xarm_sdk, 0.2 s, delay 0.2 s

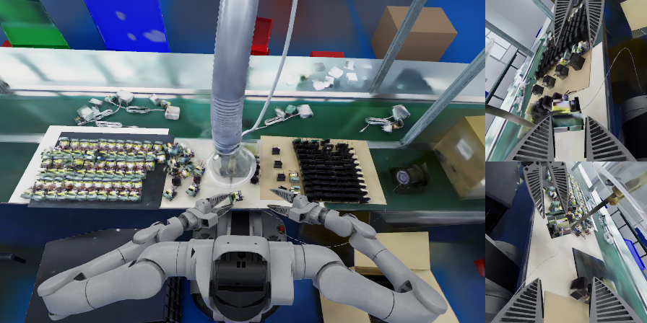R 364 -134 100, 52 74 -43, 70 -7 71, 65. L 353 52 90, 60 -68 -41, -67 -15 -73, 42. Camera -191 9 1245, 54 -1 -84, 1 -100 2
right.set_servo_cartesian([363.8, -134.4, 99.5, 121.6, -33.9, 126.2])
right.set_gripper_position(461)
left.set_servo_cartesian([353.5, 51.5, 90.0, -119.4, -32.8, -121.4])
left.set_gripper_position(297)

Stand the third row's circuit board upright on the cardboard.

right.set_servo_cartesian([360.3, -112.3, 99.5, 121.2, -27.9, 132.8])
right.set_gripper_position(470)
left.set_servo_cartesian([361.1, 4.7, 92.4, -120.4, -27.2, -127.3])
left.set_gripper_position(254)
